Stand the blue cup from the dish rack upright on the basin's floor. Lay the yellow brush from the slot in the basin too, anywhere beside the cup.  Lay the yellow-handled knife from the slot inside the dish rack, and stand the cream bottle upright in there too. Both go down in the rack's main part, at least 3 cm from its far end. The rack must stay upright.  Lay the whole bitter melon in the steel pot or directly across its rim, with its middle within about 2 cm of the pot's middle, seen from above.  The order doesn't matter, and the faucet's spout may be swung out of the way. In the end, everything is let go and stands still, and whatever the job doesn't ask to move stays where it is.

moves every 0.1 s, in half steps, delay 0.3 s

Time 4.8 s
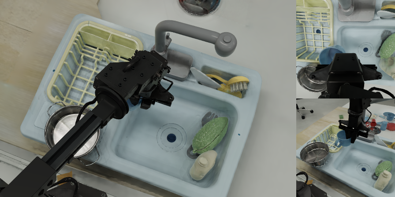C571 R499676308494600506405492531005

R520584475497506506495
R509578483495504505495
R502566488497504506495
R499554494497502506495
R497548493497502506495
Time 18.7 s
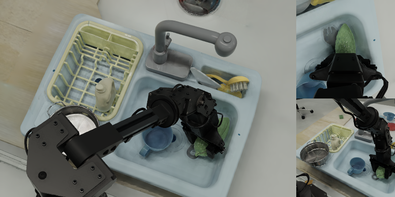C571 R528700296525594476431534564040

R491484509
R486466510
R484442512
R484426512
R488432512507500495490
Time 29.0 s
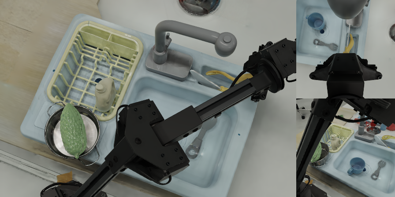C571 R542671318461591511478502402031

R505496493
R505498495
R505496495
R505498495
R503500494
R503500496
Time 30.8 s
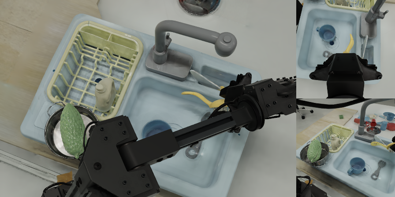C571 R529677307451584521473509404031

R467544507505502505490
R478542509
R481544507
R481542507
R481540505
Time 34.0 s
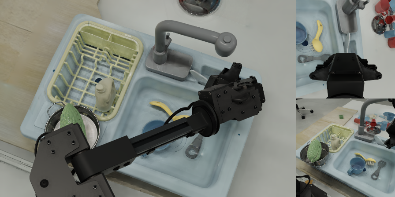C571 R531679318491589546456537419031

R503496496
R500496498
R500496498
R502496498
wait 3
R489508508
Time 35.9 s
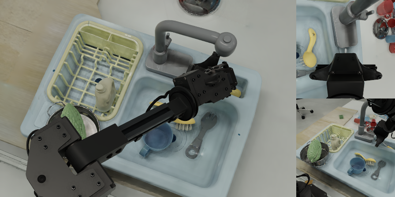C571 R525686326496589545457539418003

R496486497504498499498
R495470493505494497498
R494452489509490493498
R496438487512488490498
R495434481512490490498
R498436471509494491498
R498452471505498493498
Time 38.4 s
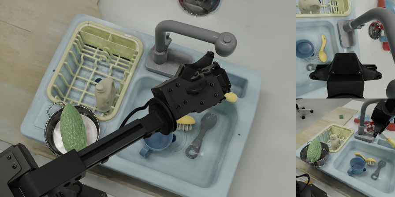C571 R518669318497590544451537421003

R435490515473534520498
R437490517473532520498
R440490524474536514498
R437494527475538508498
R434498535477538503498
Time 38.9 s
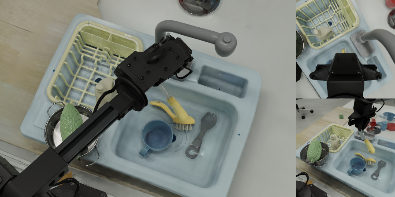C571 R502667318488597521421503439003

R434502539478542499498
R433504545476542497498
R432506549476540497498
R434510551476540497498
R436514549474540496498
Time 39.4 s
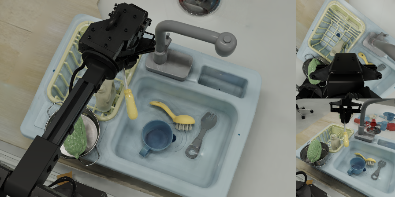C571 R488665324489599506403490478003

R445524545476540497498
R452532539478538497498
R463558529486526498498
R472582524494514499498
R482594516498512502498
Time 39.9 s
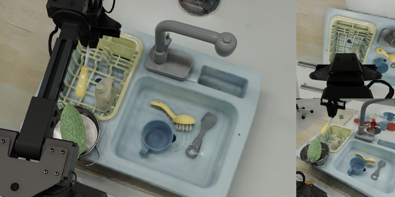C571 R474666335490599491403492521003

R489600506496514501498
R492586503496510501498
R492568501496506501498
R492552501
R492546499
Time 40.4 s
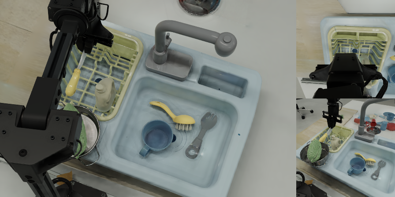C571 R471684339490599491406494534003

R492528499498502502514
R494516499496502501511
R494508501498500502507
R494508501
R494506501
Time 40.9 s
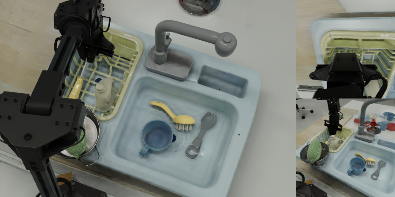C571 R471693340490599490407494536009

R494506501
R496504501
R498504502
R496502499
hold
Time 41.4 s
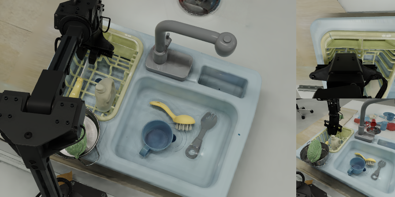C571 R470694339489599489407494536013

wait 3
R502484500
R502468500
R502444498
R506424499
R512408490509500493539
R519404481516500486539
R520414475518498484526
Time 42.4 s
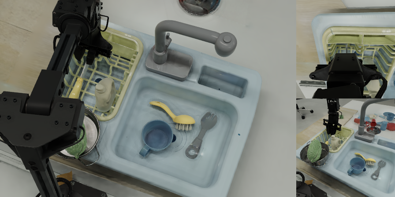C571 R470690338488598485407494536013

R518426472518498484507
R516446474512500488500
R513460478509500491500
R510482487503500494500
R507490493
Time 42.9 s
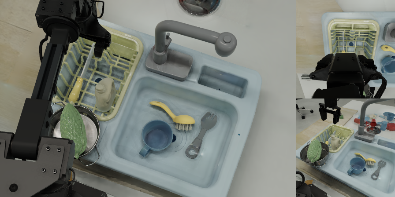C571 R472671335496600497406498534052

R505496495
R505496495
R505496495
R507496497
R502498498
R502498498
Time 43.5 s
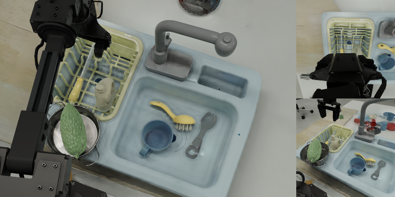C571 R473668333499600499406499534052

R502498498
hold
hold
hold
hold
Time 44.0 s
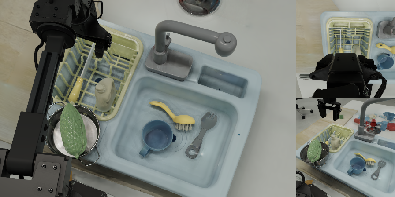C571 R473667332499600499406500534052

hold
hold
hold
hold
hold
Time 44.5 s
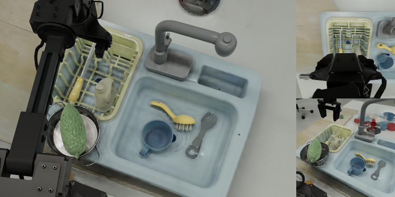C571 R473667332500600499406500534052

hold
hold
hold
hold
hold
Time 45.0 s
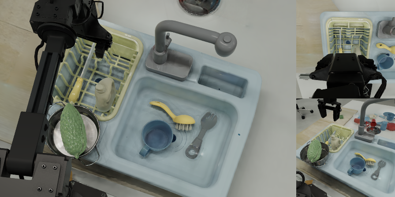C571 R473667332500600499406500534052

done
